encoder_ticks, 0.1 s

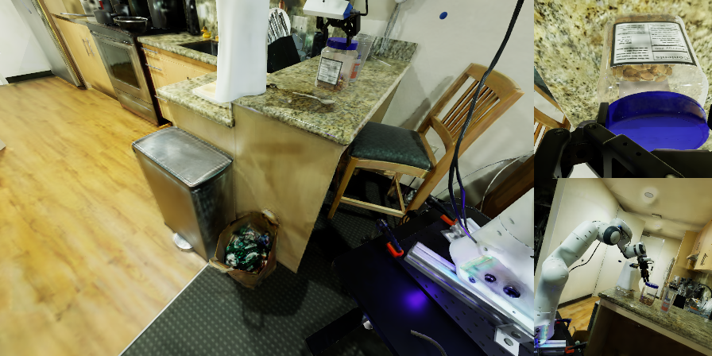R joints -9 24 21 -82 -39 108 89, 718 -11 168, 19 -46 -87, 92 38 0, 88. Camera 22 617 310, 65 -36 -67, -43 -90 7
1946,2322,2290,1115,1608,3272,3056,88

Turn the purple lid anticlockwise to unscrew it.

1951,2317,2292,1157,1617,3228,3029,88
